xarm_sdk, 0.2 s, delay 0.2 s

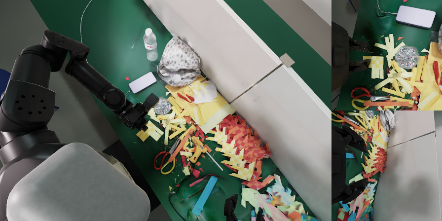R 381 -333 241, 78 23 -58, 28 -96 -1, 92. L 209 172 45, 0 0 -100, 23 -97 0, 25. Camera 233 -11 940, 14 19 -97, 81 -58 0
right.set_servo_cartesian([380.7, -332.7, 241.3, -179.1, -54.3, 15.4])
right.set_gripper_position(850)
left.set_servo_cartesian([209.0, 172.4, 45.2, -179.9, 0.2, 13.2])
left.set_gripper_position(231)

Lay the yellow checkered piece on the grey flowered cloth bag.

left.set_servo_cartesian([208.7, 169.6, 25.6, -179.9, 0.2, 13.1])
left.set_gripper_position(228)
